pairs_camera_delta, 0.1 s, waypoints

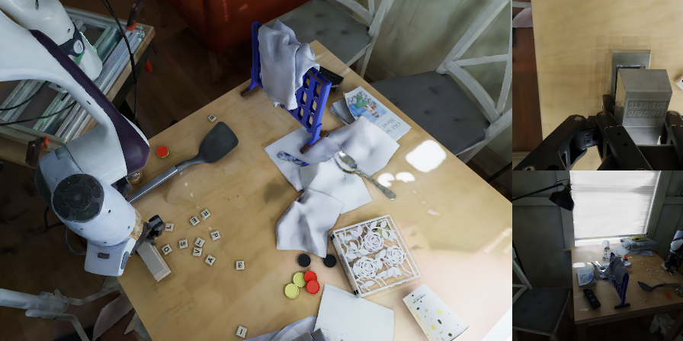R -263 178 789, -3 41 91, 79 -55 28, 37. Camera 820, 0 -45 -89

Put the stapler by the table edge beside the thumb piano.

position x=-30 y=-49 z=+14 rotation rx=-2.9 ry=-3.4 rz=+1.6 grip=-37
